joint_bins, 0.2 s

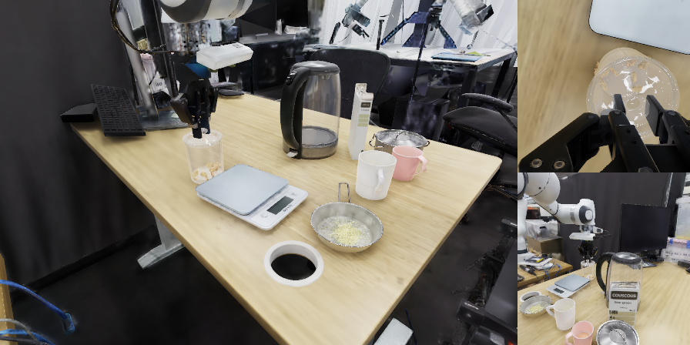R joints 13 52 6 -60 -5 113 -1, 744 224 119, 0 -1 -100, -35 94 -1, 27. Camera 202 527 344, 66 -57 -49, -67 -74 -3

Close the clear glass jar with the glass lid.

128 128 128 128 128 128 128 0
